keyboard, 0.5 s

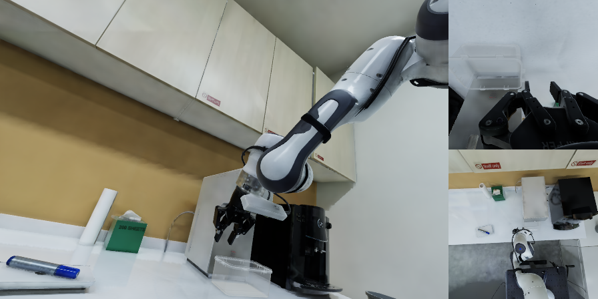R 9 42 618, -25 88 41, -86 -1 -50, 44. Camera 182, -8 -37 93, 98 -21 0

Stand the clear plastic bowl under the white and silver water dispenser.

> x1
